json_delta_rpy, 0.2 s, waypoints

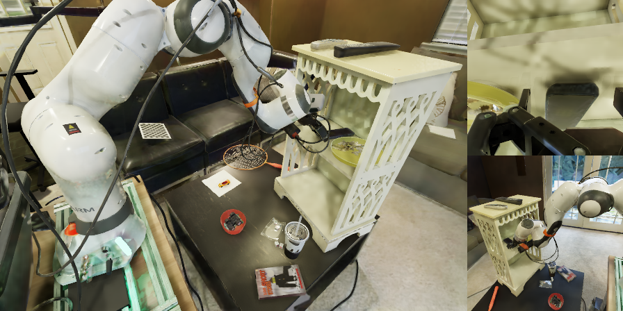R 806 29 415, 60 -19 -78, 29 96 -1, 83. Camera 83 -487 912, 41 70 -59, 86 -52 -2

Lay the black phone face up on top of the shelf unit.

{"arm": {"position": {"x": 4.5, "y": -2.6, "z": -1.2}, "rotation": {"roll": 0.5, "pitch": 0.0, "yaw": -0.2}}}
